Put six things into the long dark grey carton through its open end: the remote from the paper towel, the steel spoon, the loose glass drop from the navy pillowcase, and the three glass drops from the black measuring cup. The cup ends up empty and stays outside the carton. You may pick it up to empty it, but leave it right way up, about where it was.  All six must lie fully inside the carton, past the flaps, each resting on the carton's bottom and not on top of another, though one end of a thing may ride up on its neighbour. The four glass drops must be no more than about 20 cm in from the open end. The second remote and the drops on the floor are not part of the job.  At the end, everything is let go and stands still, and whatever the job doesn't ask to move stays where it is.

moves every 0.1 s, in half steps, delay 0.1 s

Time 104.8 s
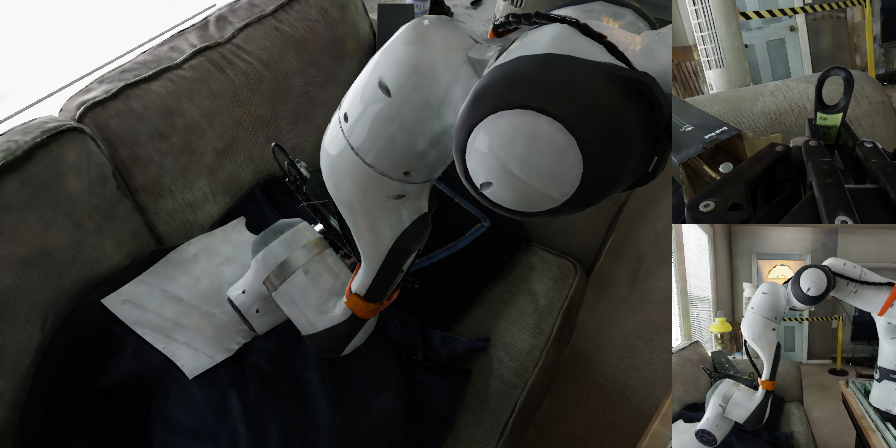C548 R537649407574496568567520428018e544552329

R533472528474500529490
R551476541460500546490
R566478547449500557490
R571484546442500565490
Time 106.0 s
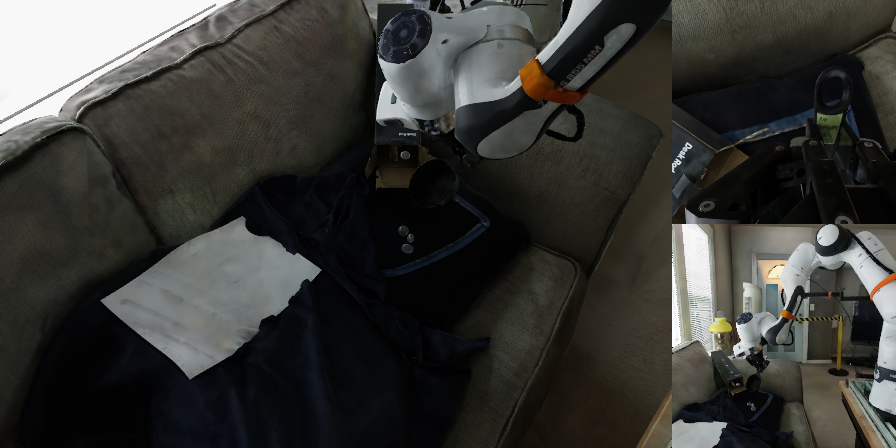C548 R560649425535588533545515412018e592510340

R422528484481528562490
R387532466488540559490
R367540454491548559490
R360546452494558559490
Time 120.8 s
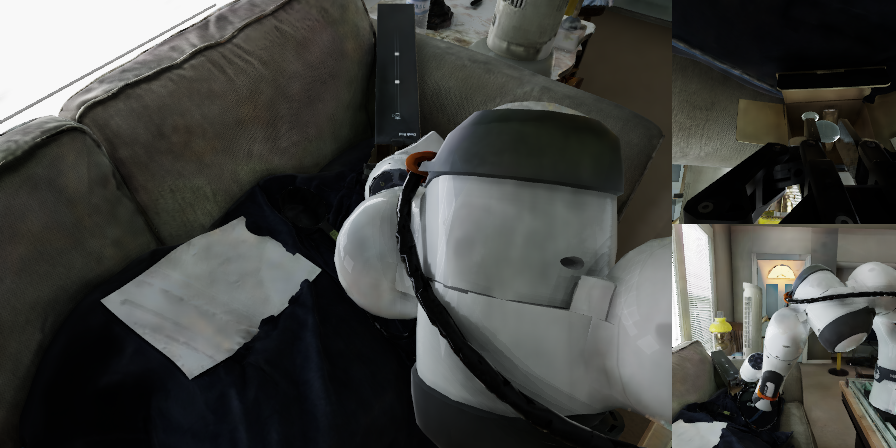C548 R535667436516557581402501519020e529569297

R515544560512504498490
R510530541506506501490
R510520531501506502490
R512514521498508504490
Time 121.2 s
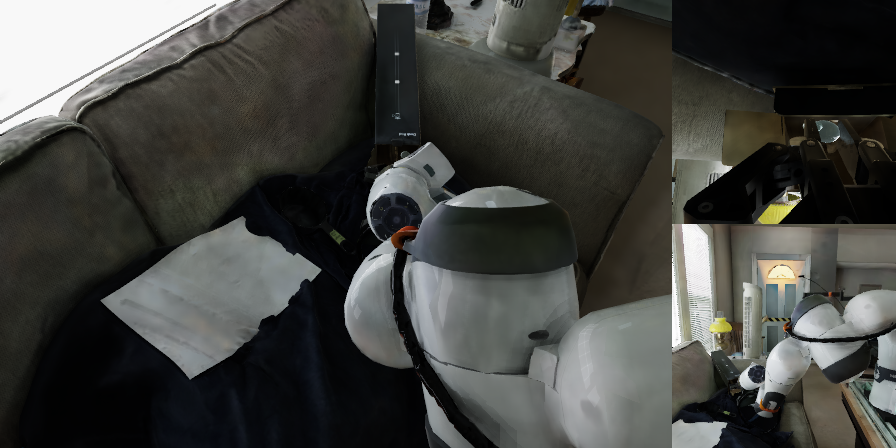C548 R535671442516551585401502517020e531583298

R517512515497510503490
R520512512495510504490
R520512509497510503490
R522512508497510503490
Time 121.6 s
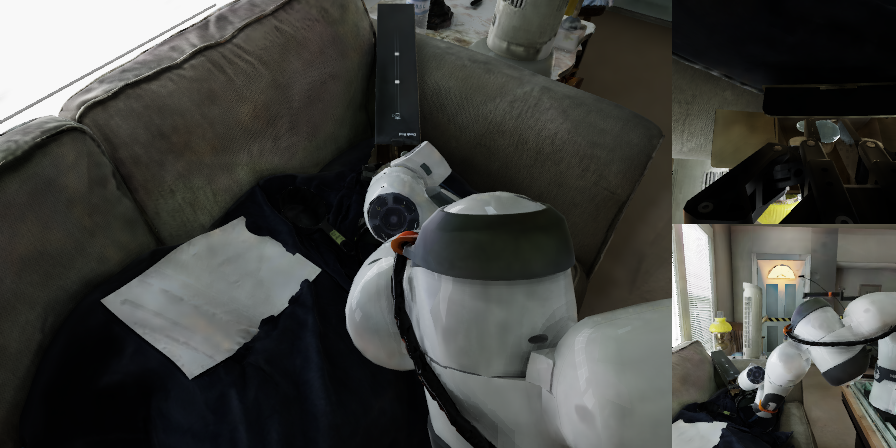C548 R534671443515551585401502517020e532585298

R523512507497510503490
R519510505497508503490
R512506506497506503490
R505504503
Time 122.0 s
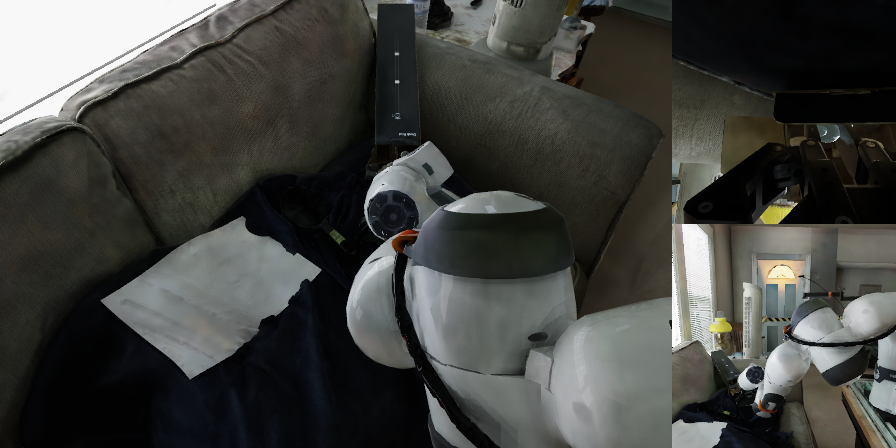C548 R537673444518552583402501520020e532585299

hold
hold
R498500494
R499498496
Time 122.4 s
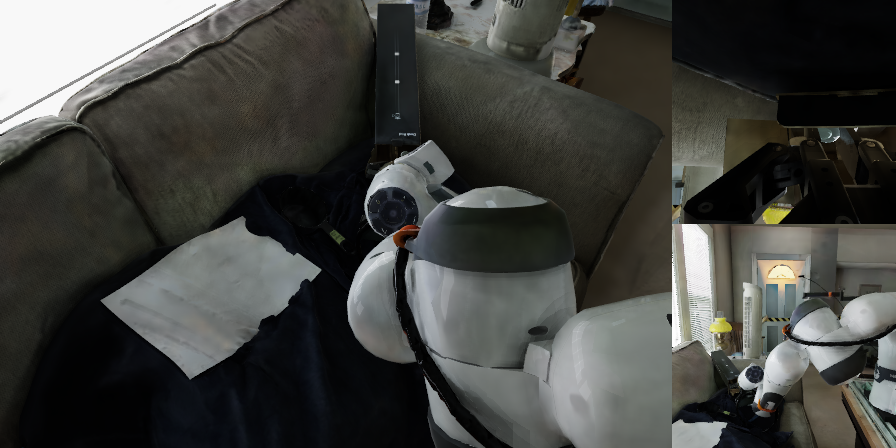C548 R537673445518552583402501521020e532585300

R501498494
R501498494
R501498494
R501498494
R501498494
R501498494
R501500494
R502500496
R502500496
R502500496
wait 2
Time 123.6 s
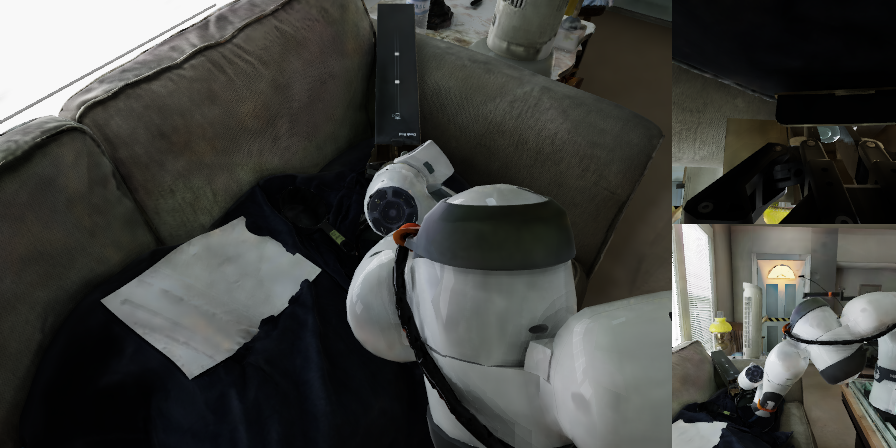C548 R537673444519553583402501521020e532584300

R501500502
R501500504
R502500512
R501498520
R501498527
R502496537
R500494544
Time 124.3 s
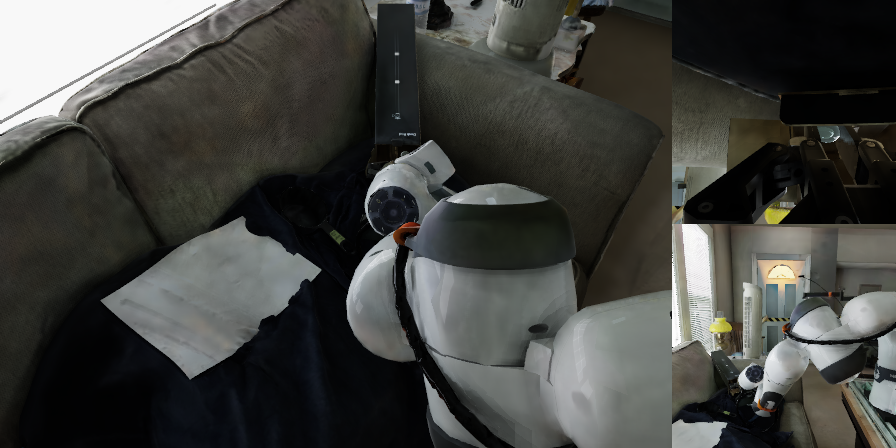C548 R538673445519553583402500522020e532584301

R498494548
R496494549
R494496546
R493498539
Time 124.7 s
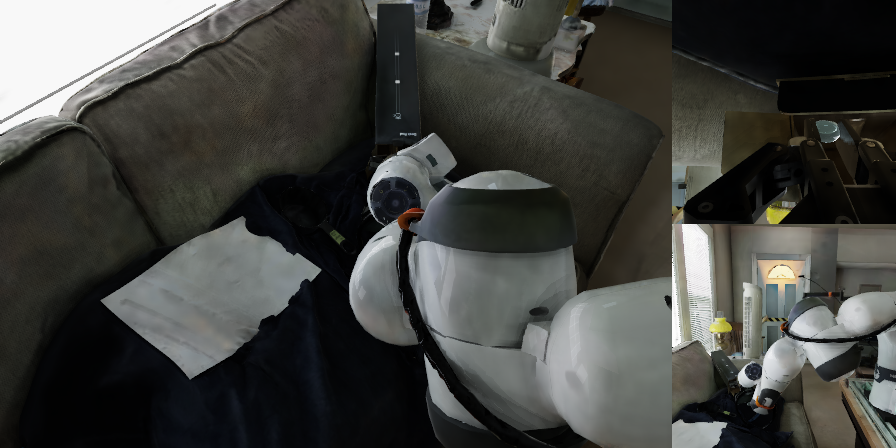C548 R539672449519553583403500523020e533584304

R494500533
R493502526
R495504522
R494504521
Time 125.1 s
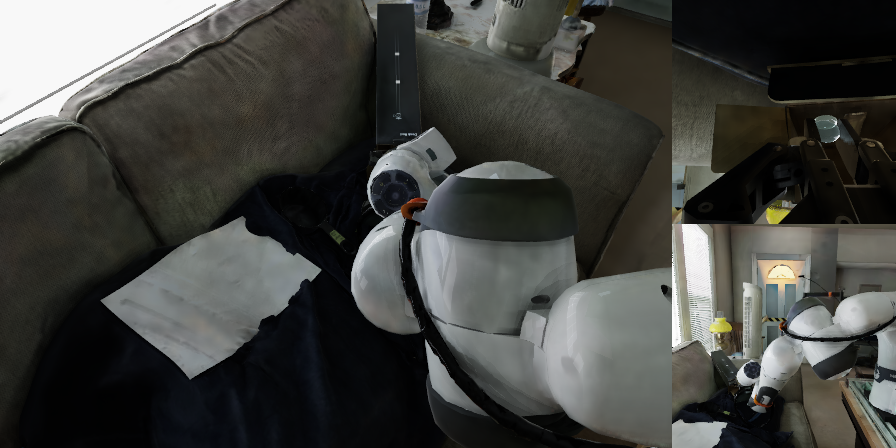C548 R539671451519553583403499523020e533584306

R495504519
R494504518
R495504517
R496502514
R496502508
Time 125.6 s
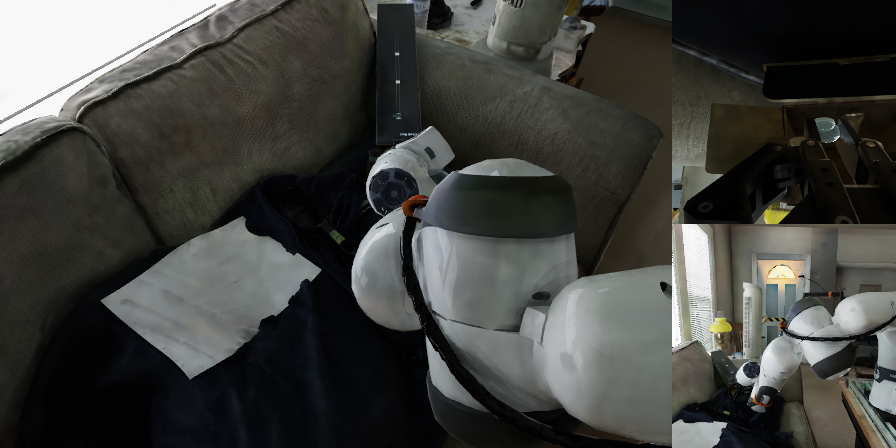C548 R538671452519553583402500522020e533584306

R498502504
R497504503
R498504501
R498504501
R498504501
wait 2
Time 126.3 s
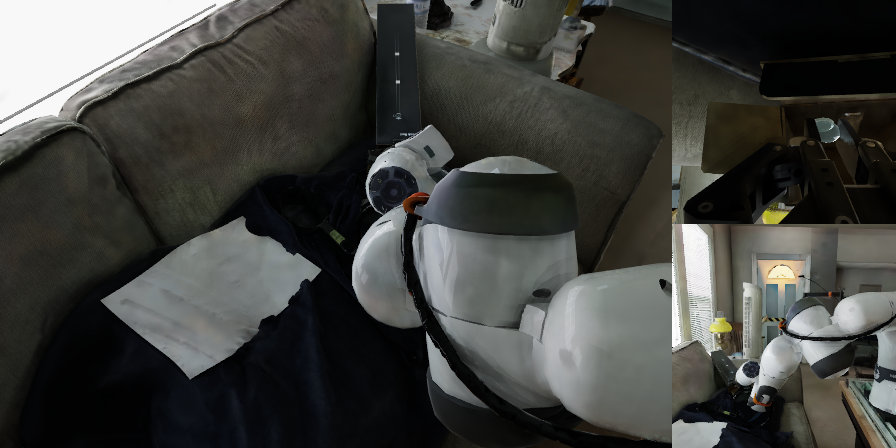C548 R538672452519553583402501522020e533584307

hold
R500502503502498499514
R500500503503498500506
R500498503503498500506
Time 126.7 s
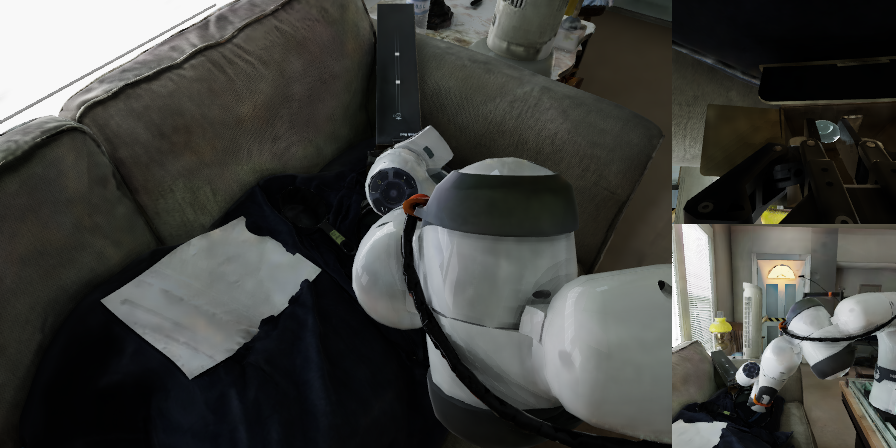C548 R538672452519553583402501521023e534584307

hold
hold
hold
hold
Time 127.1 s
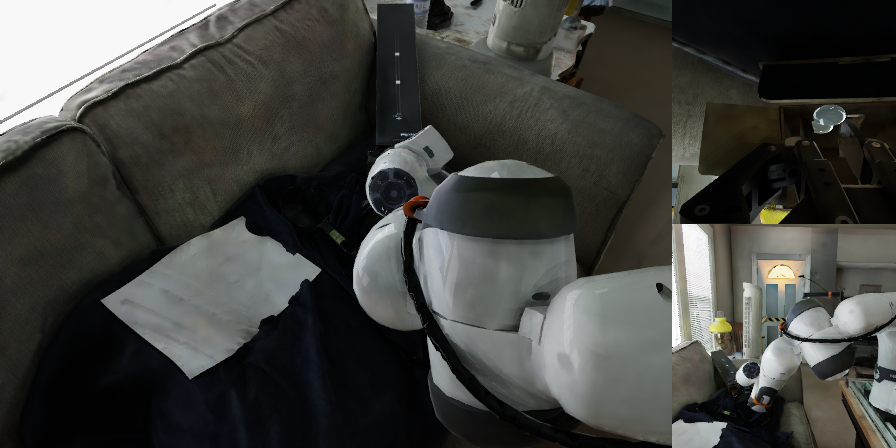C548 R538672452519553583402502521026e534585307

hold
R498496494
R498494488
R499484470498502501500
R498474453497502503500
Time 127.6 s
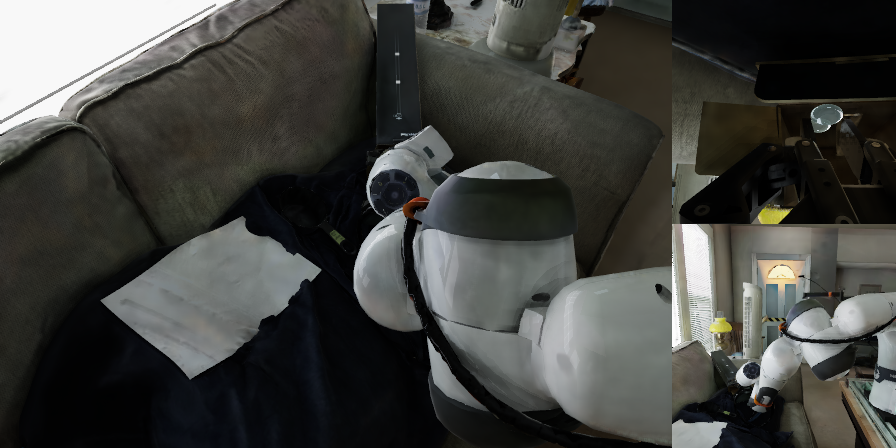C548 R538672452518552583402501520026e534585306

R499460426487502503500
R500448402479502506500
R500444379464496506500
R498442365448488506500
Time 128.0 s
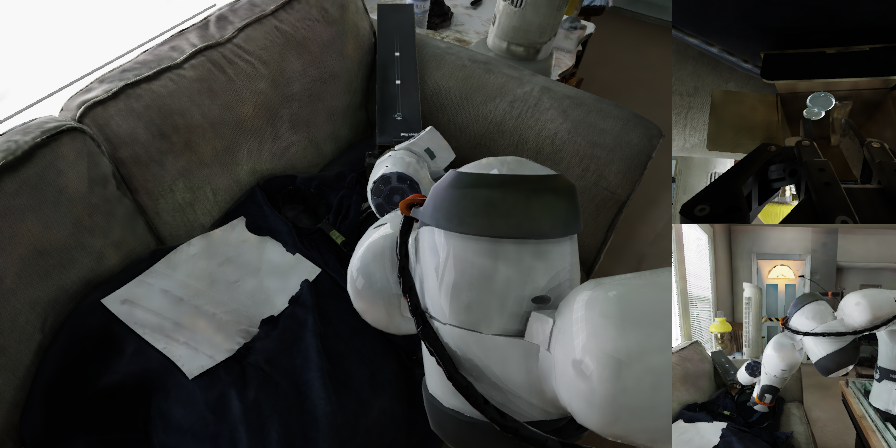C548 R537668447516553583402501519026e532577304

R498460358435474506500
R492474357428462510500
R481488366426450514500
R473494378429442517500
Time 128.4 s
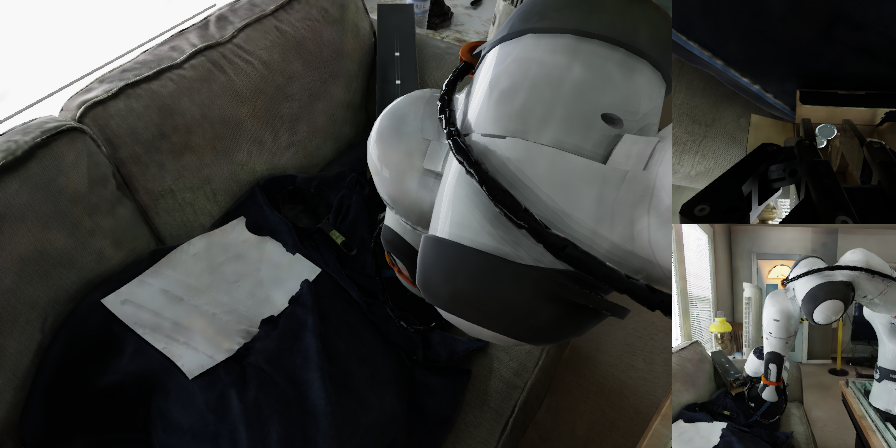C548 R539670428507576564400507504026e540546317

R476498391437442518500
R482504401446444516500
R487502420459456510500
R488504432470466504500
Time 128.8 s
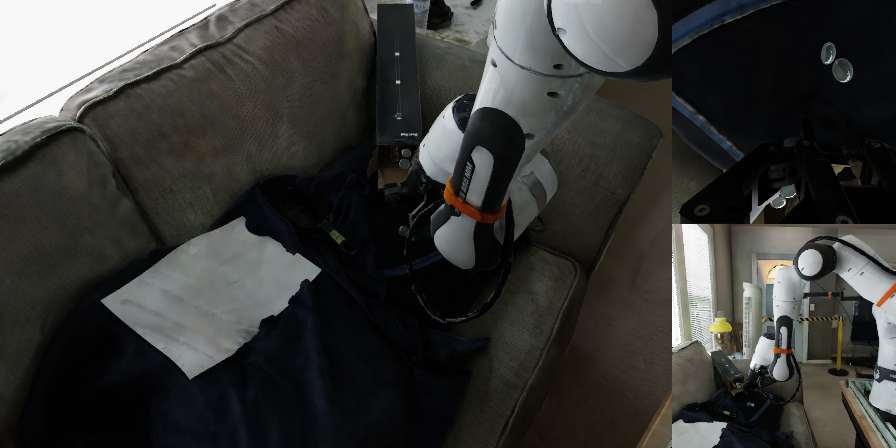C548 R537673416487591539403496477026e563527338

R485498447480478501500
R482496455489486499500
R485492463492490496500
R490490469493494495500
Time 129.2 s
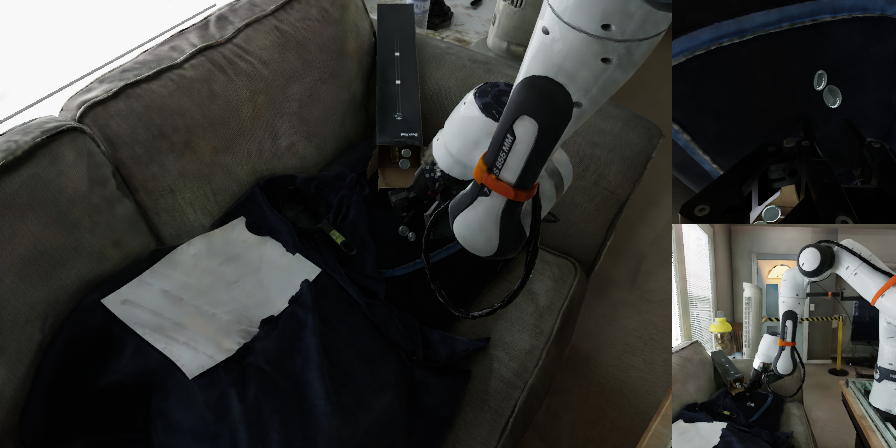C548 R537674414482593533405492471026e573525344

R494490471493494495500
R497490474495494497500
R498488478495496497500
R503490485
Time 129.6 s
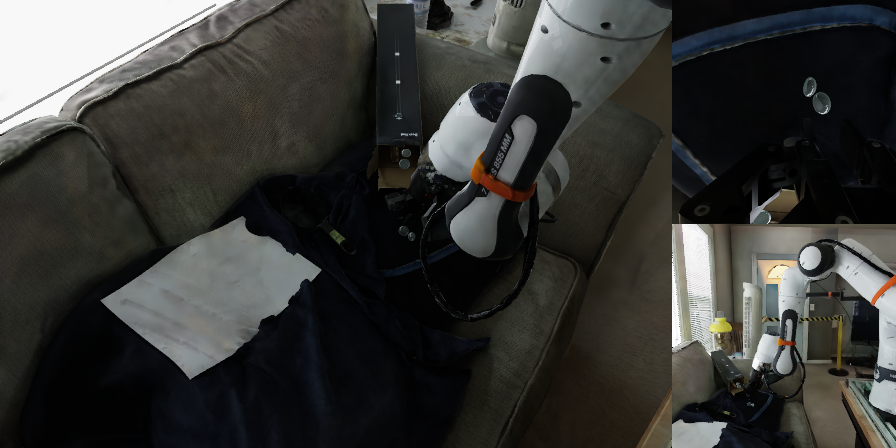C548 R535674411483594530405493469026e574524343

R504492492
R506496498
hold
R501504502
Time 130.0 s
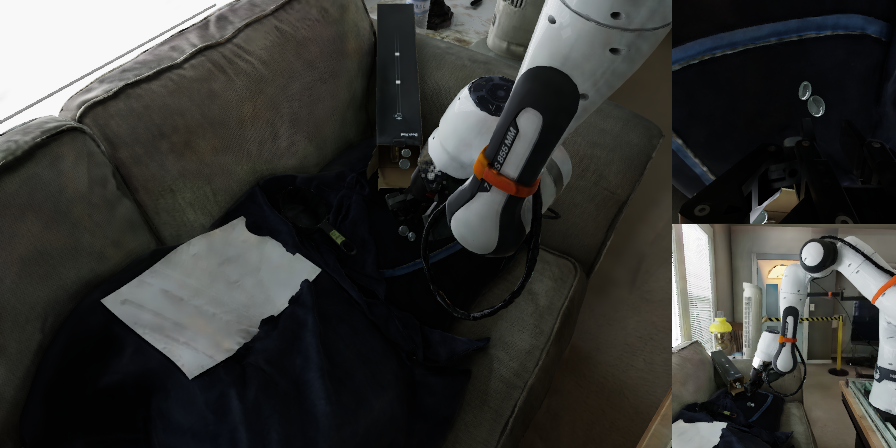C548 R536673410483594529405493468026e574522342

R498506501
R497504503
R494504502
R497504503
R497504503
R498504504
R498504504
R498504504
R498504504
R498504504
R498504504
R498502504
R498502504
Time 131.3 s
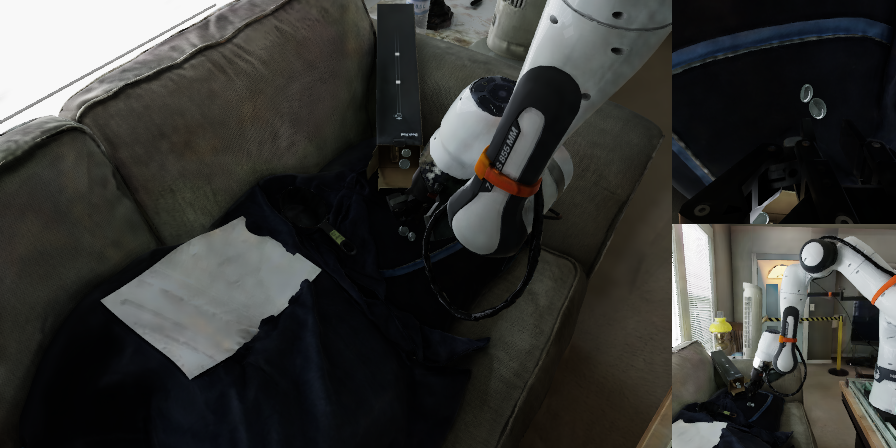C548 R536673409483594529405493468026e575522343

R498500504
hold
hold
hold
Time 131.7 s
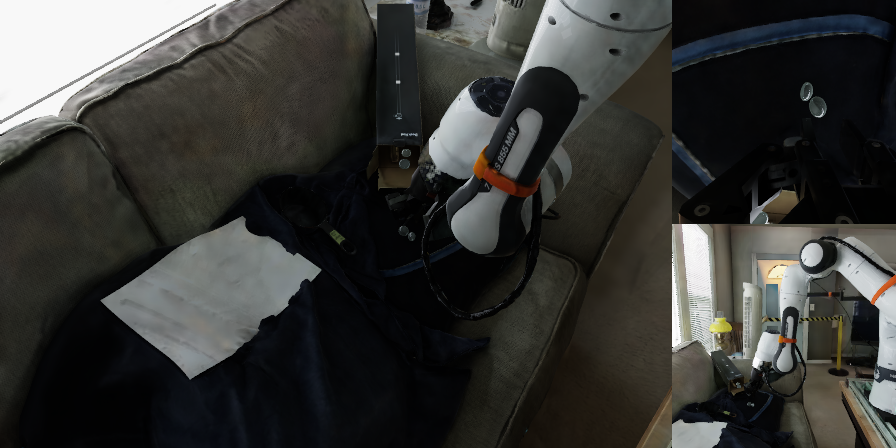C548 R536673410483594529405493468026e574523343

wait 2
R500502500502496499500
R500504500502492499500
R498508501503482495500
R497512503506472492500
R498514507507464489500
R499516508508460488500
R500514510508466491500
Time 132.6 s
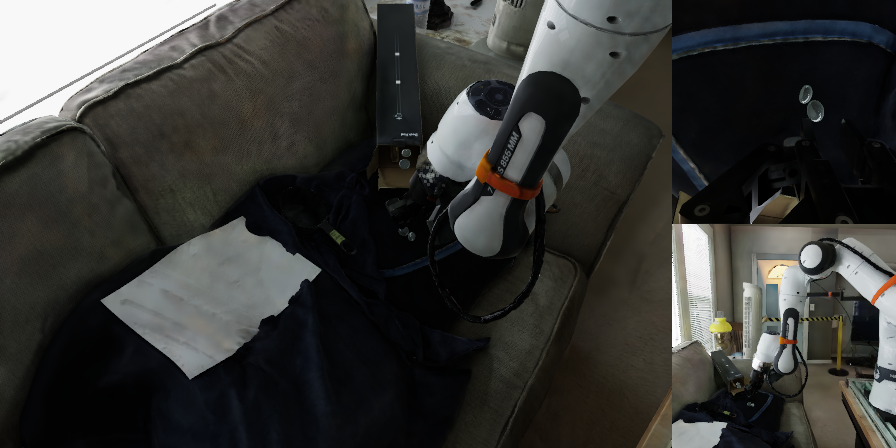C548 R535675409483594529410497457026e574524344

R500512510506474492500
R501508507506482495500
R499504506505488496500
R501500504503492497500
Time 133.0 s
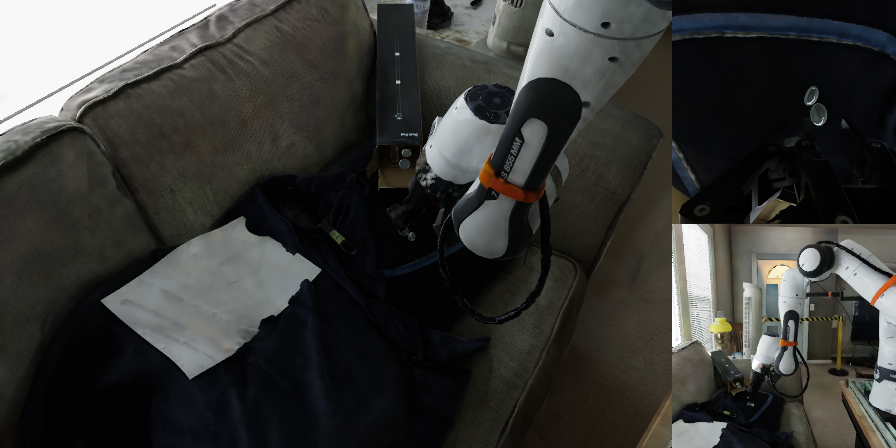C548 R535676410483594529415501447026e574525345

R500498503503494497500
R500498503
hold
hold
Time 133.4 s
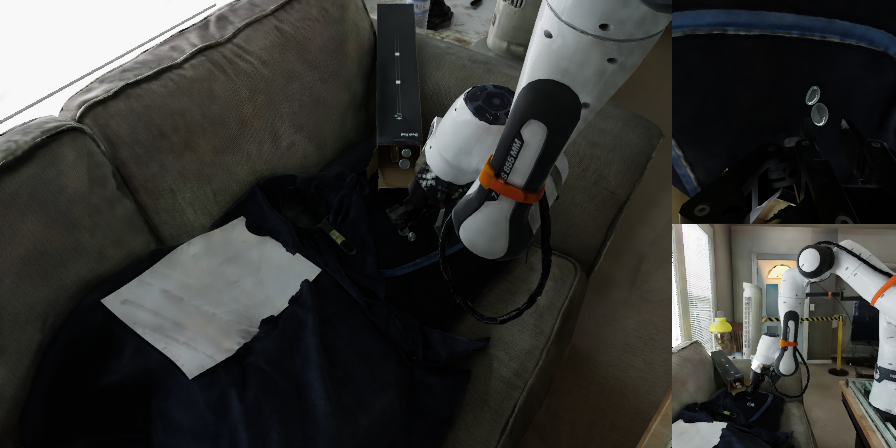C548 R535677410483594529416502446026e574526345

R500504503
R499512506
R499514506
R498518507
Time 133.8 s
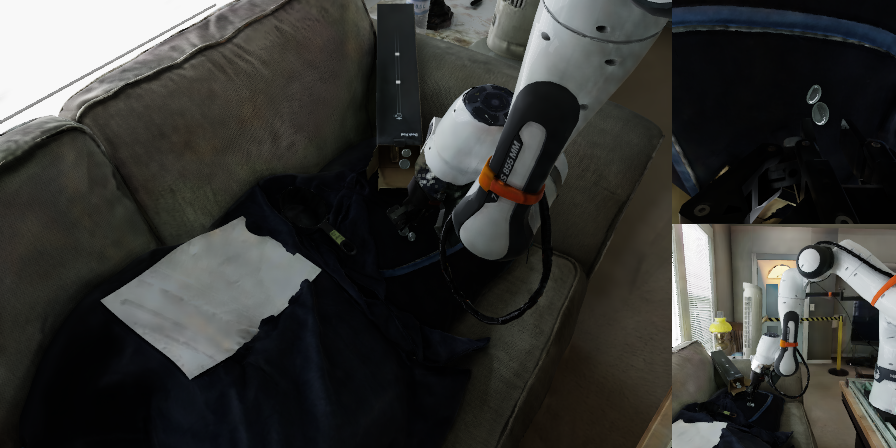C548 R535677411483594529417503445026e573526344

R495520507
R495518507
R495518507
R496520508
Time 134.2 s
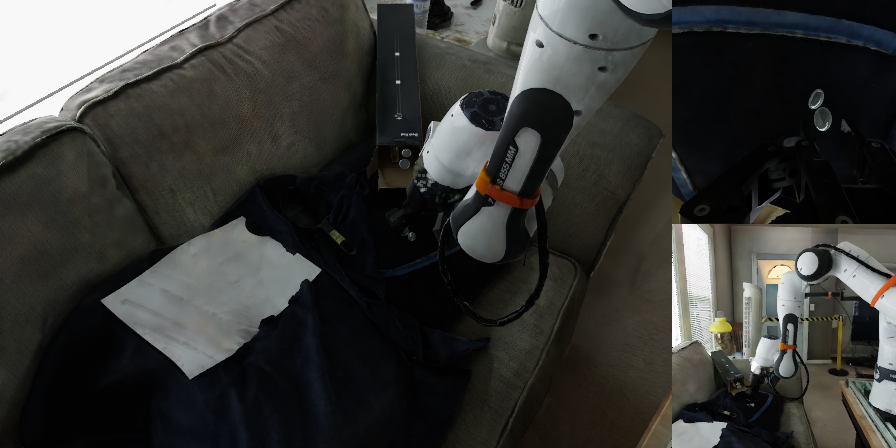C548 R534680411483594529417503444026e572529345

R496518508
R496518508
R496518508
R496518508
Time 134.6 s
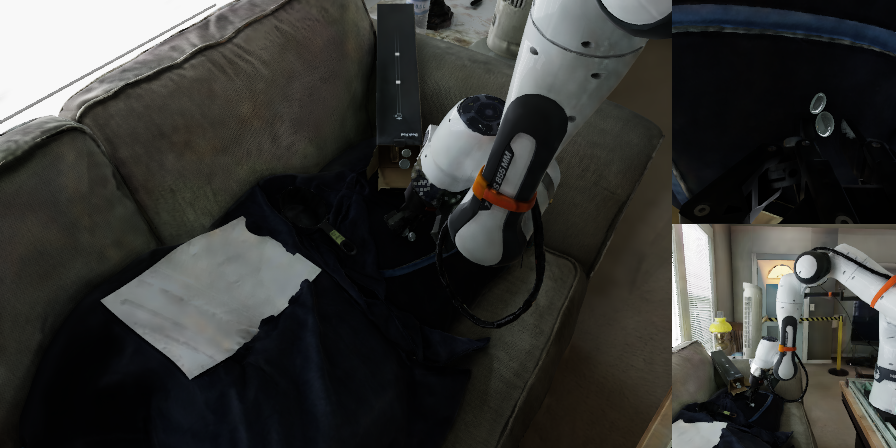C548 R534681412483594529417503444026e572530346

R496518508
R500500500
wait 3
R499500498
R497500497
R492500491
R486500486
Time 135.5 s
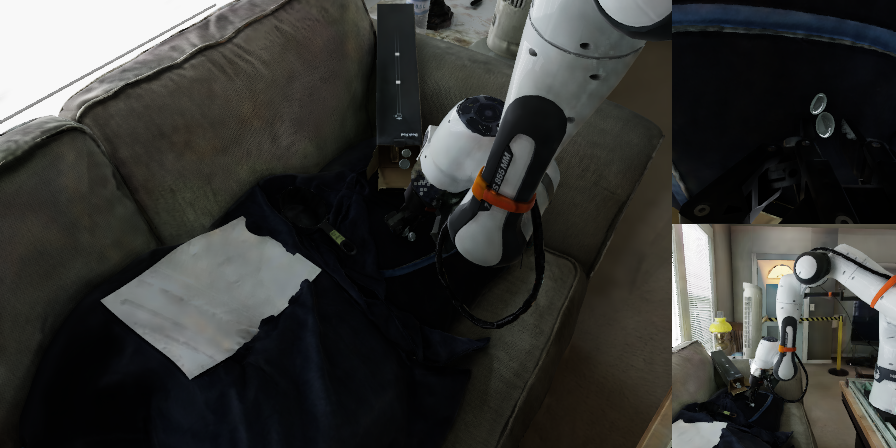C548 R534682412483594530417503444026e571531346

R481500480
R476502473
R474502472
R474504472
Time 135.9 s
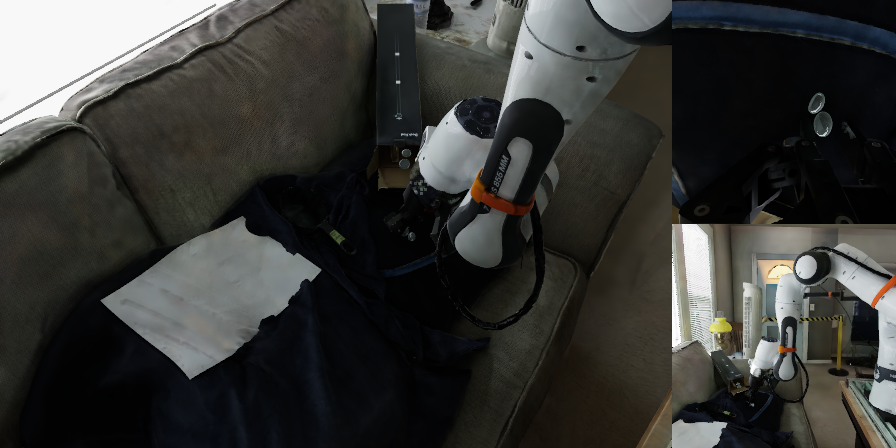C548 R532681411483594530419504442026e569531345

R485504479497506503500
R497502487498506501500
R505500493498508501500
R506498495498508501500
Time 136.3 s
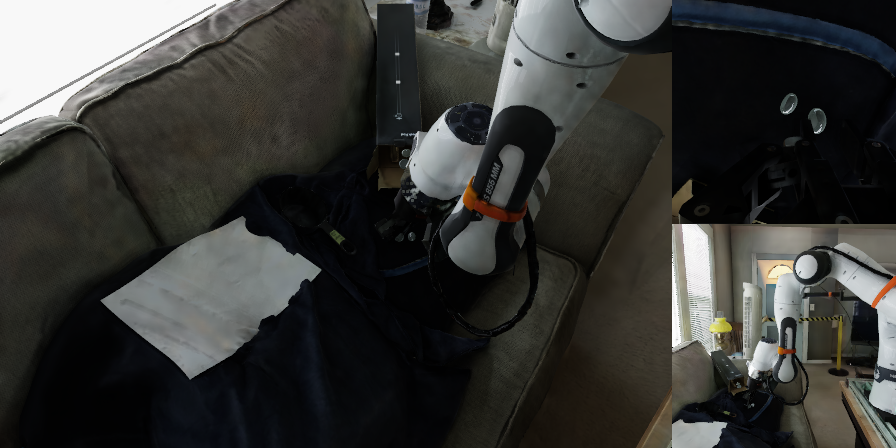C548 R530682409483594530419504441026e568531344

R506498495498508501500
R505498493498508501500
R504498492498508501500
R502498493
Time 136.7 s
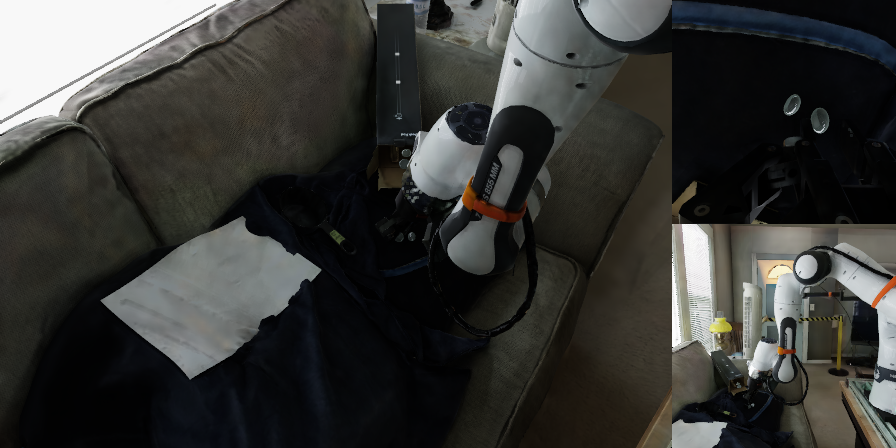C548 R530682409483594530418504443026e567531344

R501498494
R500496497
R502496499
R503496500
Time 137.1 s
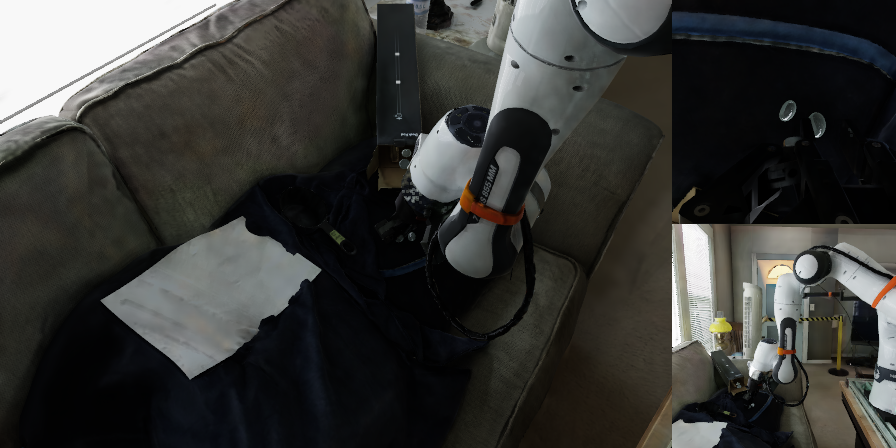C548 R530682408484594530417503444026e567531343

R503496500
R500496500
R500496500
R499496498
hold
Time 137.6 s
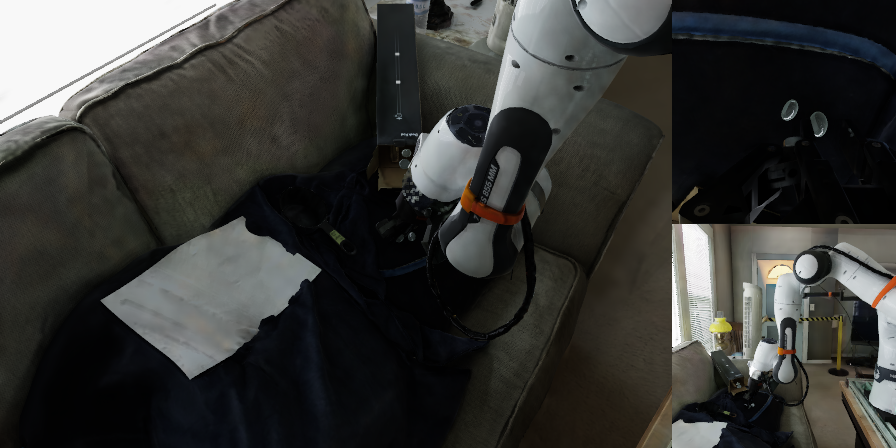C548 R531682408484594530417503445026e567531343

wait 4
R501504502
R501508504
R501512507
R501518507
R501516507
R501516507
R501516507
R501516507
R501516507
R499516508
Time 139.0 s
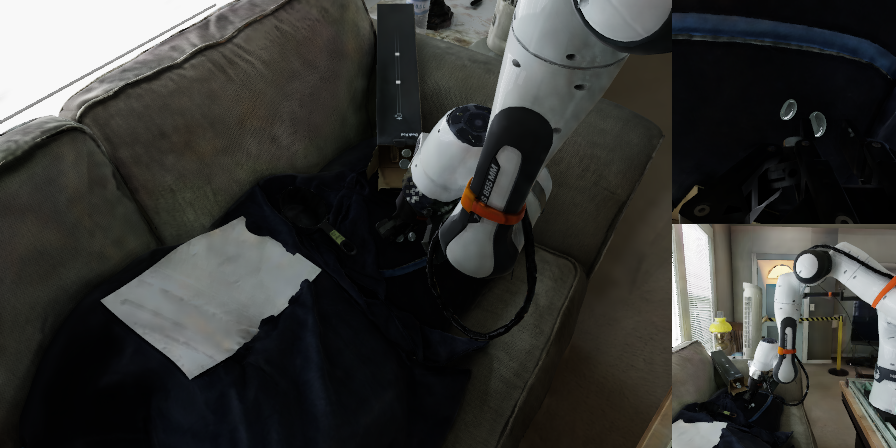C548 R531682408484594530417503445026e567531343

R498512510
R498508510
R498504507
R498502504
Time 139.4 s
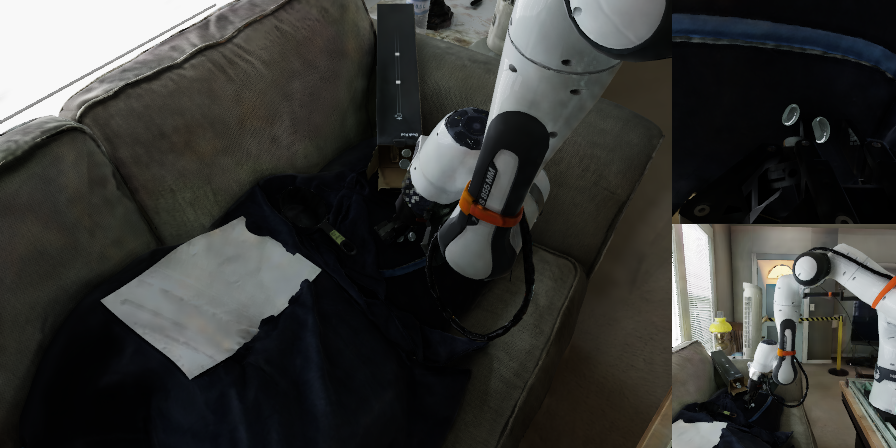C548 R531684409484594530417503445026e567532344

hold
hold
R498500501498498501474
R498500501498498501474
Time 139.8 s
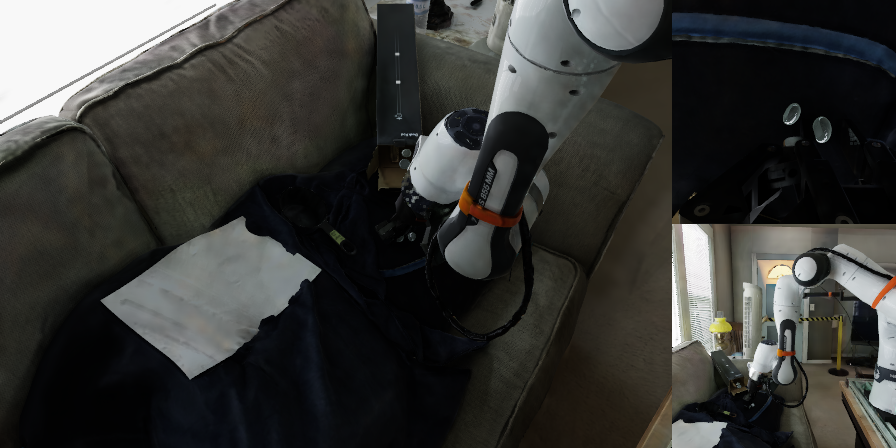C548 R531684409484594530417503445025e567532344

R497500500498498501476
R491500495498496501485
R491500495500496500486
R491500495500496500486
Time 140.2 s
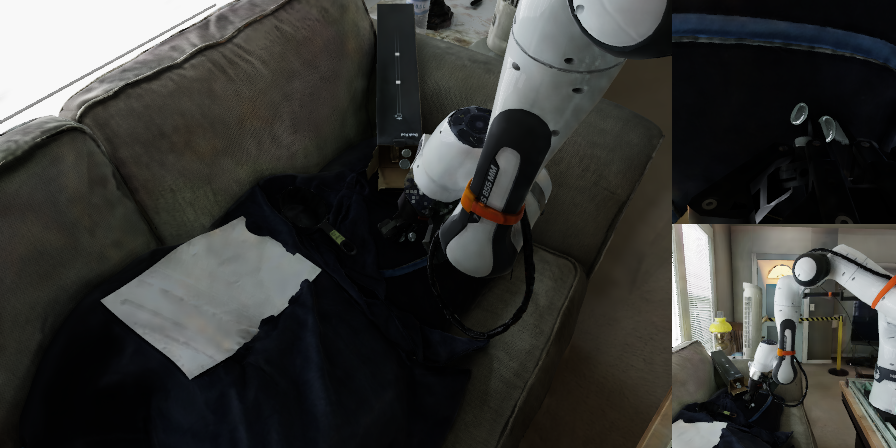C548 R532684410484594530416503446014e567532344

R491500495
R491500495
R491500495
R491500495
R491500495
R491500495
R491494492
R492486491
R494468489500498500490
R496452488503500500490
R500434497510514502490
R504424502515526503490
R509424511525546505490
R508428516532558508490
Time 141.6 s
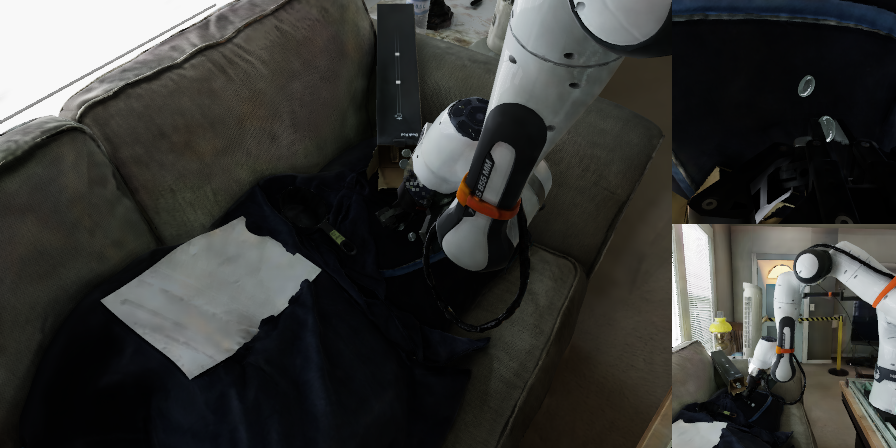C548 R532677414486592537411505455014e562530338

R506434523539566510490
R507440531542568510490
R510448544546568509490
R513454554549566509490
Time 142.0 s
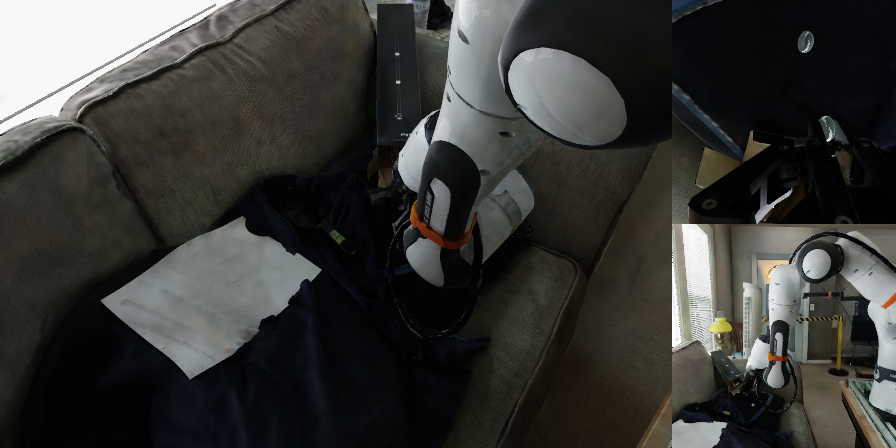C548 R532669419499583556401506489014e545534321

R516470570549556506490
R510482585551544505490
R509504596550528501490
R509520603549514496490
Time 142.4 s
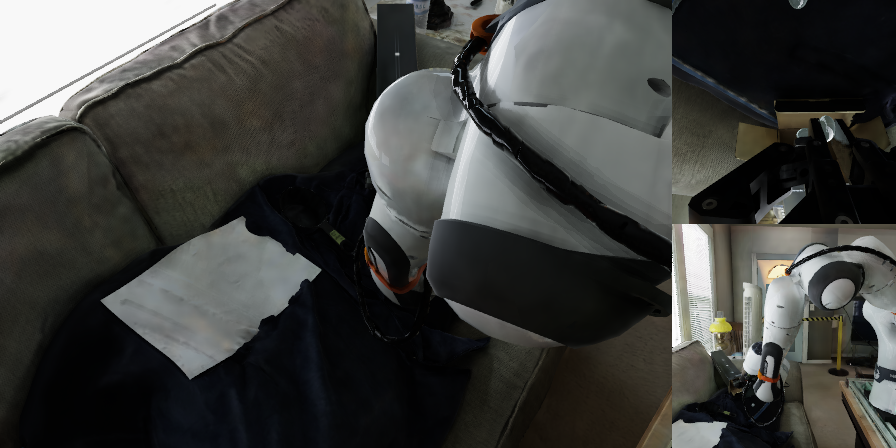C548 R534666426513570570401502516014e533552304

R510530598542506494490
R506534590535500495490
R501524574526500497490
R495512561519498498490
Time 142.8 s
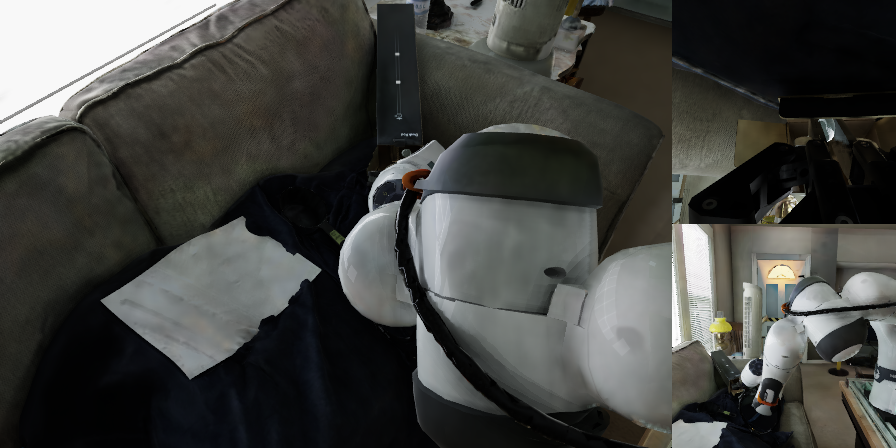C548 R537673438517558580402502519014e530574300

R490496544513500500490
R487488534508500501490
R489488522
R490488513
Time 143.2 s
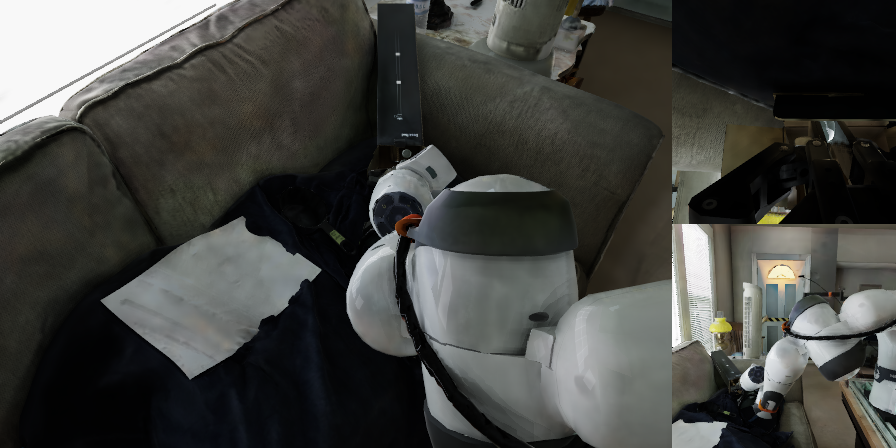C548 R537674442516554583402503518014e532583300

R493488511
R494488508
R494488508
R494488508
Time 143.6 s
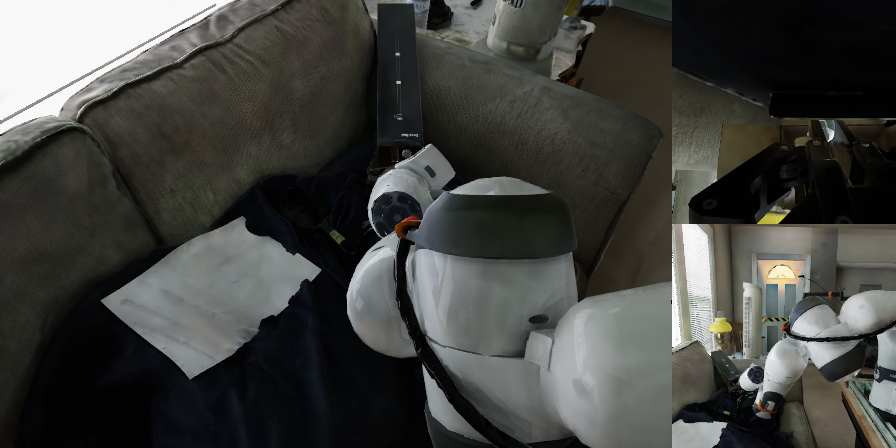C548 R537674443516554583402502518014e532583301

R495490507
R497490505
R500492503
R503492500
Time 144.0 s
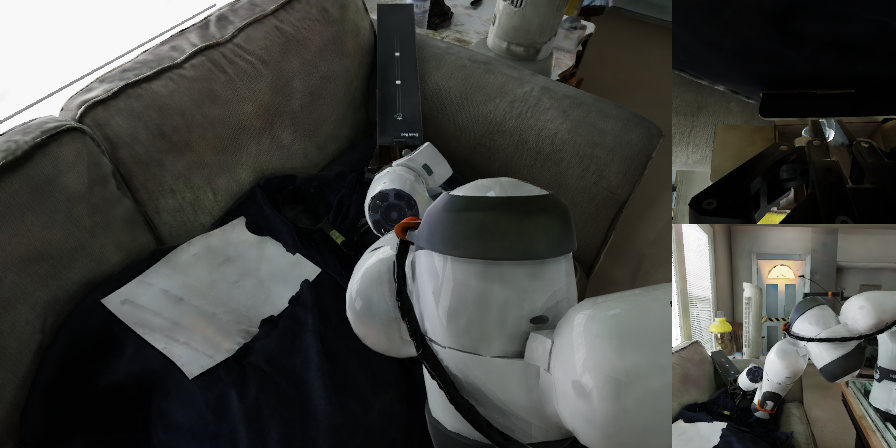C548 R536674444517554583402501519014e532584301

R503494500
R502496499
R503496497
R502498496
R502498496
R502498496
R503498497
R503498497
hold
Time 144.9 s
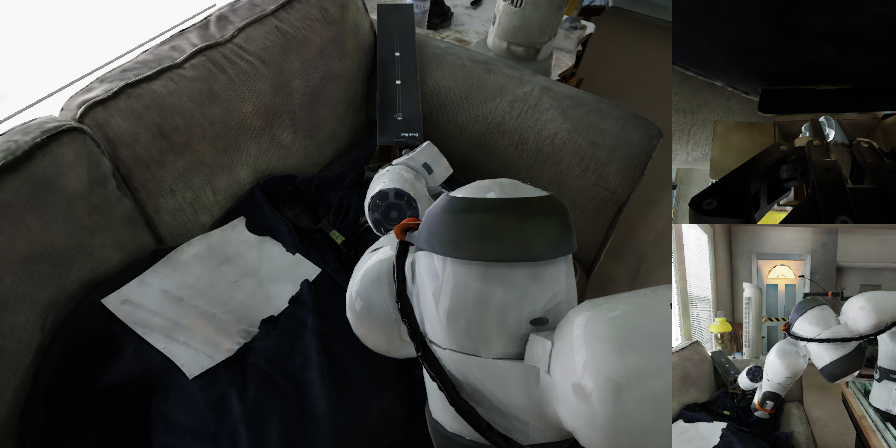C548 R536673444517553583402501519014e532584300

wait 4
R500498503
R501498504
R502498512
R504498517
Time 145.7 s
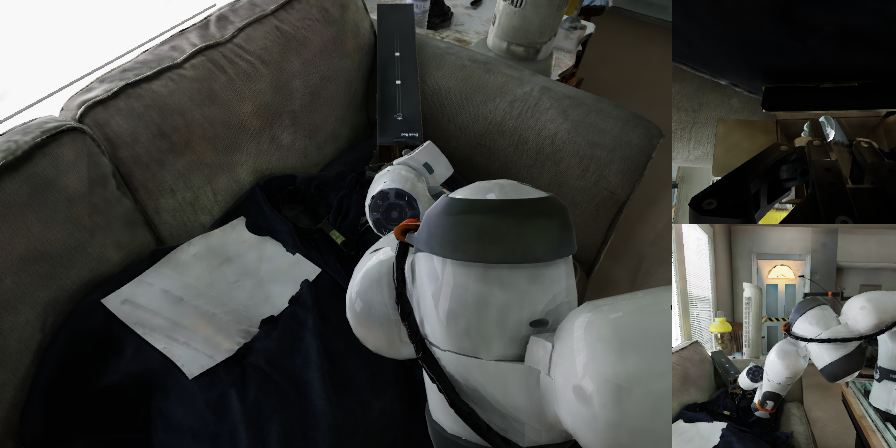C548 R536673444517553583402502519014e532584300

R507498525
R509500534
R509502539
R504502543
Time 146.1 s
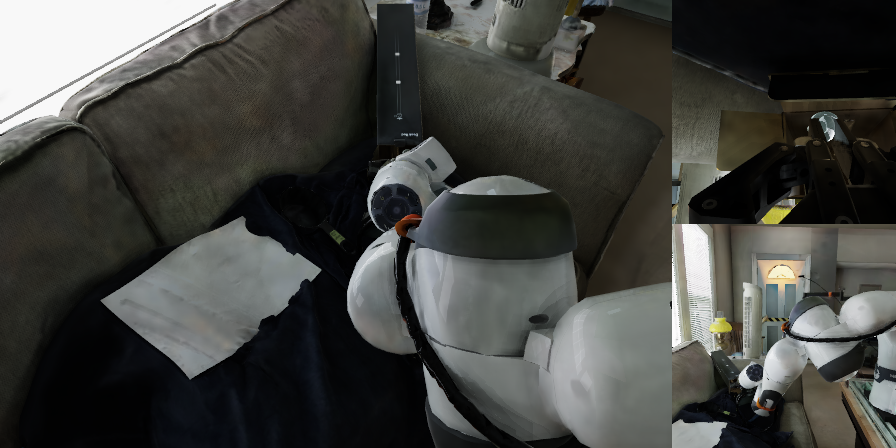C548 R538672446518552583402501520014e532584302

R500504541
R499506540499494498490
R495508532497494497490
R494508528497494497490
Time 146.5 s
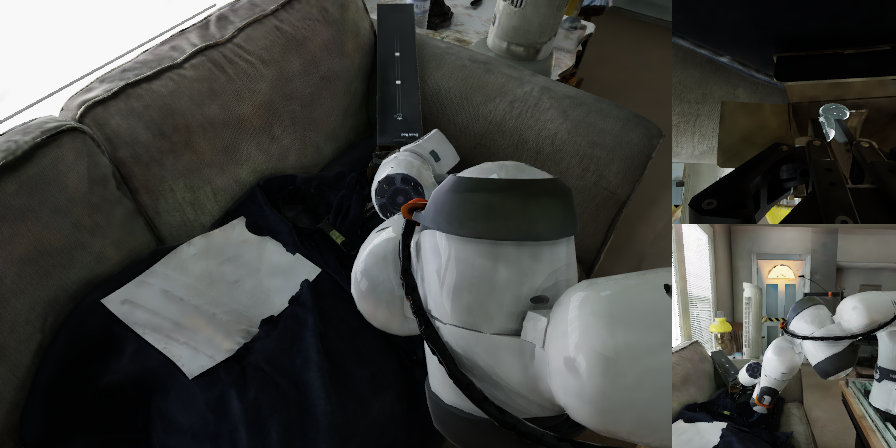C548 R540671450518552583402500522014e533583305

R491508520497492497490
R491508518497492497490
R491508515497492497490
R490508513497492497490
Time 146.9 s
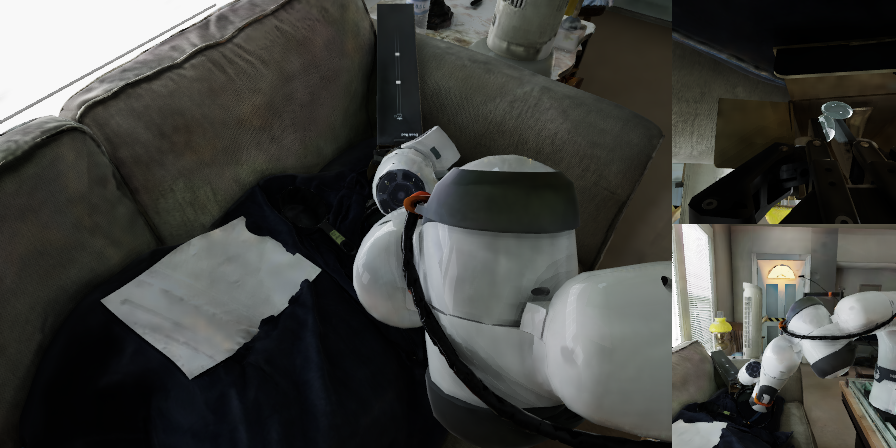C548 R540671451518552583402500522014e533583307

R489508512497494497490
R488508510497494497490
R488510504497494497490
R487510497
R489510493
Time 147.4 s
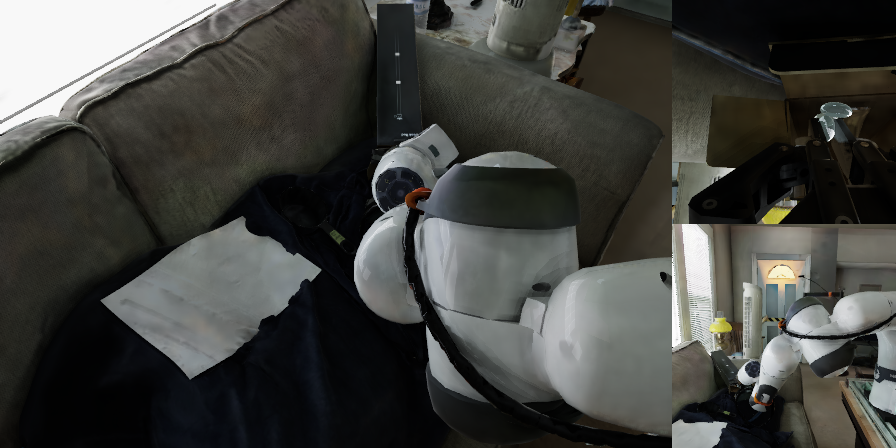C548 R539671452518552583402501520014e534583307

R490510490
R491510489
R492510491
R492510491
R492510491
R494510489
R495508491
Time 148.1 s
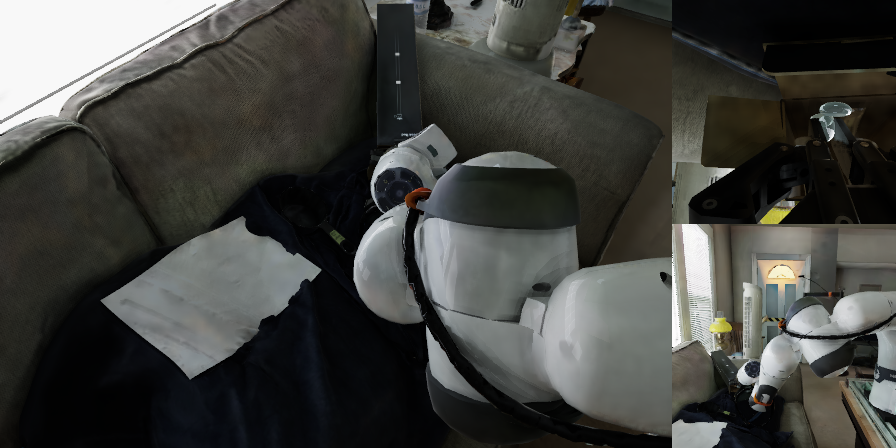C548 R539671452517553583402501519014e534583307

R496508493
R501508494
R502506496
hold
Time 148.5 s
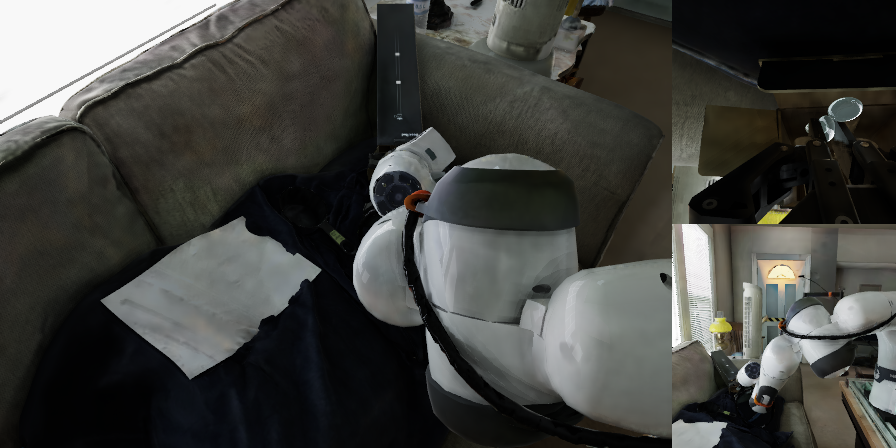C548 R538673451516553583402502518014e533584307

R503494503
R503494503
R503494503
R503494503
R503494503
R503494503
R503494503
R503494503
R503496503
R501496502
